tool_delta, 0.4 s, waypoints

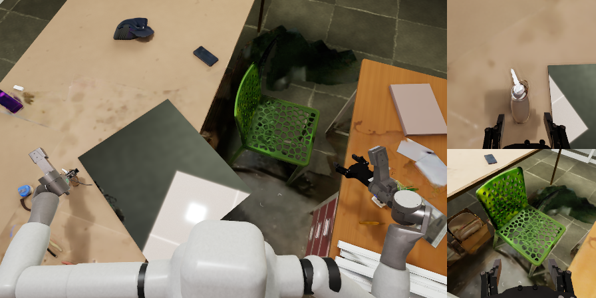R 440 926 360, -31 56 77, 92 -1 38, 70. L -669 1115 365, -33 85 41, 77 -1 64, 59. Camera 1192, 0 91 40, 100 0 0

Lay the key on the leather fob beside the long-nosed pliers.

L487493565500500503501
